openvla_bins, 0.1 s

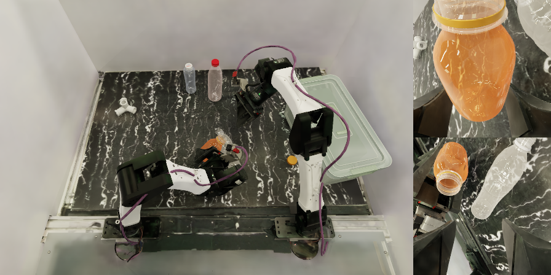R 129 -57 934, -68 54 50, 49 -17 86, 57. L -7 64 975, -14 -68 72, 71 44 55, 56. Camera 944, -2 -50 -86

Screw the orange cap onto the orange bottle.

137 127 130 137 129 122 171 128 128 128 128 128 128 46
